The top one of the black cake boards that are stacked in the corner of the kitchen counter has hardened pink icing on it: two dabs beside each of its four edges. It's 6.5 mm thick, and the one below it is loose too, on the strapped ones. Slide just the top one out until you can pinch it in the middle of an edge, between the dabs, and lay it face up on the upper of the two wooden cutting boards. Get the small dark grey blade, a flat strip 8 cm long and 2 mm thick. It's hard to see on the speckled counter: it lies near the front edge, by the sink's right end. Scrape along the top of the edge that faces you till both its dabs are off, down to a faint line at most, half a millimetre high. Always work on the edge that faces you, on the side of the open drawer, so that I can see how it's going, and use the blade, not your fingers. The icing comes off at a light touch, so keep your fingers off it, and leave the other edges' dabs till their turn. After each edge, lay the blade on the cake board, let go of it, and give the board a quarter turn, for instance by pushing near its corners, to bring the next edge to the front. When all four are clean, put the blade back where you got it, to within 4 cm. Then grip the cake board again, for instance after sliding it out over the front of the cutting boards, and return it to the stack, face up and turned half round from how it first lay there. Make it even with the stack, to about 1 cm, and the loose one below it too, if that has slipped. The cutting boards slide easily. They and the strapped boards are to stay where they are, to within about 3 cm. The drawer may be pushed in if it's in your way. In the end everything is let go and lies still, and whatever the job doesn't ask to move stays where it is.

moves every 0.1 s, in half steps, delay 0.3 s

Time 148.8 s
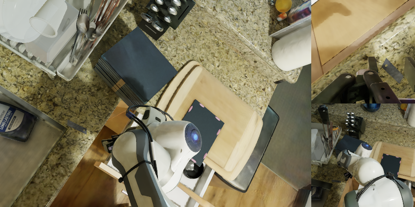C566 R547730264465594500417469454037e559600168

R431498526509436470500e471510522
R440496523509446474500e474508518
R452496519508456479500e479508515
R462498514505466484500e483506514
R477502507501476489500e488504510
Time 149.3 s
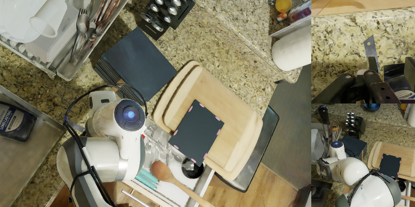C566 R530729270490599498444493417037e553602171

R492504500498486494500e494504508
R501506497497494497500
R509508495
R508508493
R508508491
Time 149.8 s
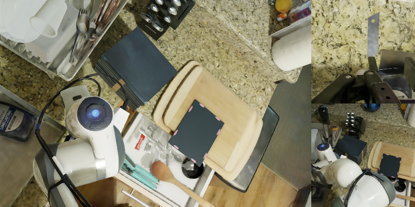C566 R523728274499600502460502408037e550602173

R506508492
R506506492
R504504492
R505500494
R503498495
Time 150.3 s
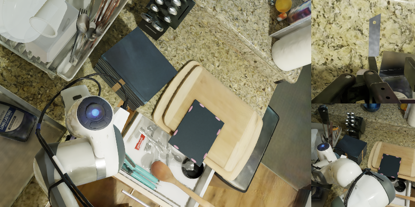C566 R523728274499600502460502408037e550603173

R503498495
R503498495
R501496497
R501496497
hold
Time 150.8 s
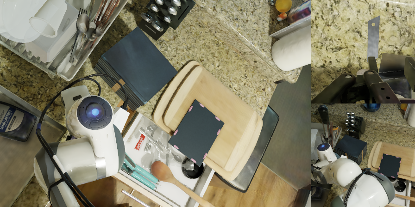C566 R524729273500600501460501408037e550603173

hold
hold
R504526505
R507556510
R510578514
R507578517
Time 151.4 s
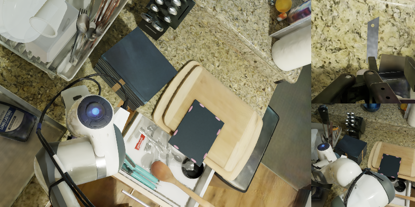C566 R524729273500600500461500408037e550603174

R506576519503502501495
R502566518503502501495
R500556519
R498548520
R498542520505502503500
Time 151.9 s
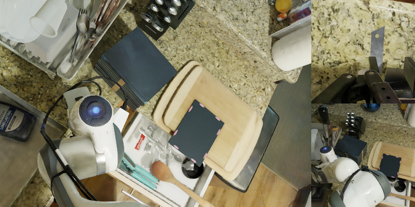C566 R526739273501600498460499408033e549606180

R497536518505502503500
R497532516505502503500
R494530514
R493530513
R493530513
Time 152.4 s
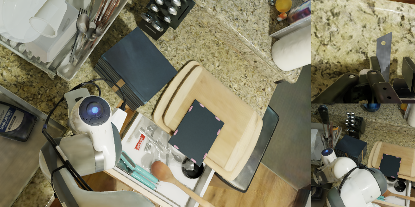C566 R527746274501600498460499408031e548608184

R493526513
R493520513
R493514513
R493510513
R493510511
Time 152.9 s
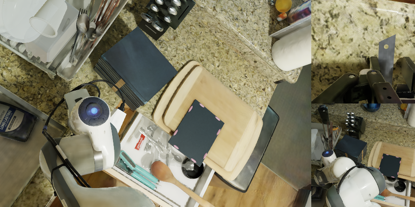C566 R527749274501600498460499408031e547609186

R494510508
R495508504
R496506501
R496504499
R497504499
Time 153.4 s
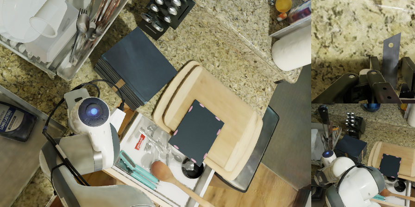C566 R527750276500600500460500408031e547610187

R497504499
R497504499
R497504499
R497504499
R499504498
R499504498
R499504498
R499502498
R499498498
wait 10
R499498498500500500468
R499498498500500500468
R499498498500500500472
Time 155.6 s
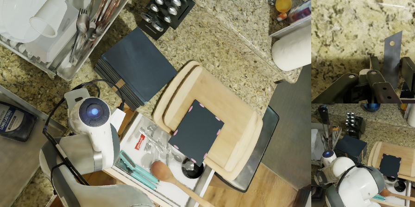C566 R527750276499600501459500409032e547610187

R503494495500500500482
R503494497500500500484
R503494497500500500484
R503494497500500500484
R503494497
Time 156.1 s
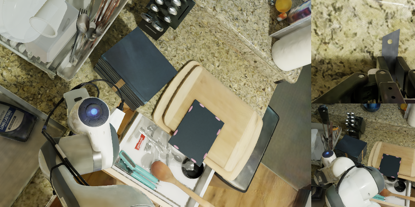C566 R526750276499600501459500409016e547610186

R503494497
R503494497
R503494497
R505450496
R505404496
R524384495500508500490
R542378495500516500490
R564404491500530500490
R578434488499544498490
R590462485499552498490
R597480481499556498490
R600484479499558498490
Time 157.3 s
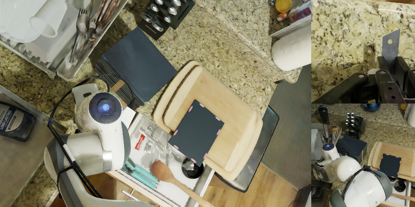C566 R532733276499600500451500413016e551605178

R600484479500560500490
R598480480502560499490
R598478480502560499490
R598478480502560499490
R597478481502560499490
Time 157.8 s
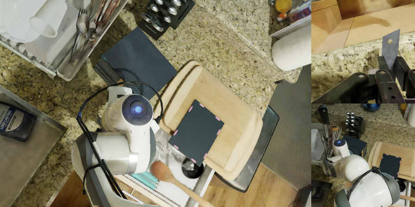C566 R548732275500600500427500431016e554603175

R597480481502560499490
R597480481500558500490
R597480481500558500490
R597480481500560500490
R595480481500560500490
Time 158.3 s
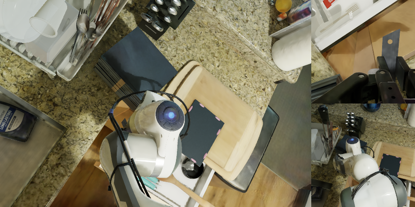C566 R566730273500600501408500460017e558602172

R595480481500560500490
R593480484500560500490
R596480485500558500490
R596478487500558500490
R598478491500560500490
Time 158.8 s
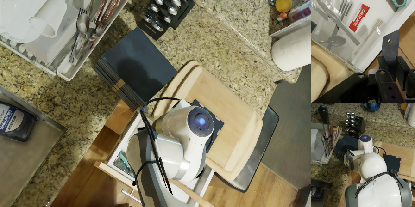C566 R584729271500600501400500494017e561602171

R598478493497560499490
R599480495497560499490
R599484496497560499490
R602486498497560499490
R594490500497554499490
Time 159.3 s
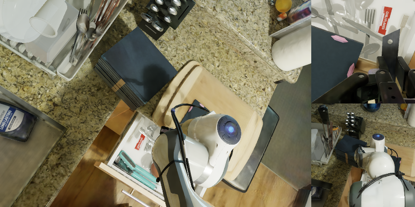C566 R601727268500600502404500528017e565602171

R588492500496550499490
R568494502496540499490
R554494504496532499490
R535494506497522499490
R523494507497514499490
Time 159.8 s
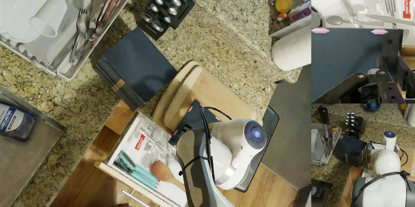C566 R617725266500600502418499557017e567602172

R516496505497510499490
R514496504497508499490
R513496502497506499490
R513494502497506499490
R513496502
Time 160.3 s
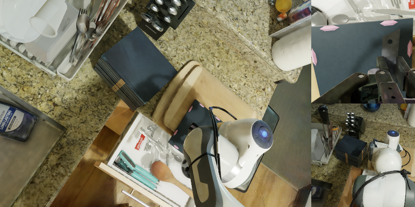C566 R621725266500600502423499564017e568603174

R511496501
R506498500
hold
hold
hold
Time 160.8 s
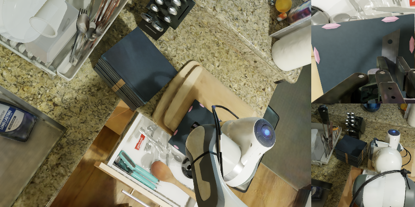C566 R623724267500600501425500566017e568604175

hold
R508512472499496498490
R517524447501492497490
R524536421503490497490
R520530429505490496490
R516528424508488498490
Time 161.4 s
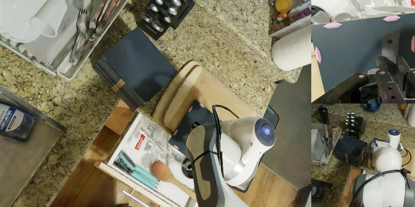C566 R624725265501600499425501566017e569604175

R513526421510486497490
R515528412511484496490
R509522428511486496490
R505522429510486497490
R503522436510486497490
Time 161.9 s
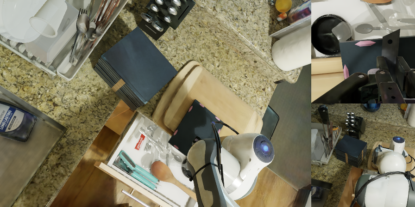C566 R629731254502600499423502563017e570603173

R503524441510486497490
R501518449510488499490
R492518469510492499490
R486516488510494499490
R482510497510494499490
